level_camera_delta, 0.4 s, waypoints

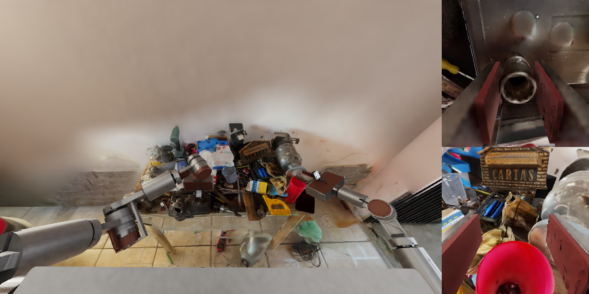R 416 640 474, -46 40 79, 84 -9 54, 45. L -118 788 448, 0 100 0, -100 0 0, 22. Base. Camera 881, 0 68 73, 100 1 0

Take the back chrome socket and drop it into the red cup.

R500500500500501500501 L500492501500499500485 B500500500
